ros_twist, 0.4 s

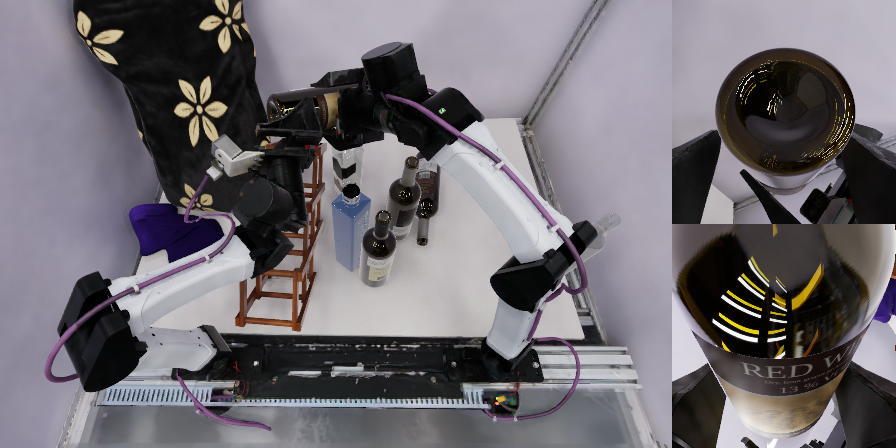R 385 56 402, 69 52 -50, -55 -6 -83, 74. L 350 98 410, 95 15 26, -20 -37 91, 84. Camera -112 13 853, 49 3 -87, 1 -100 -3

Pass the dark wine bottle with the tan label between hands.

right_twist: {linear: {x: -0.001, y: -0.002, z: 0.005}, angular: {x: 0.00, y: -0.01, z: -0.01}}
right_gripper: {position: 0.034}
left_twist: {linear: {x: 0.023, y: 0.011, z: 0.009}, angular: {x: 0.00, y: 0.01, z: 0.00}}
left_gripper: {position: 0.084}
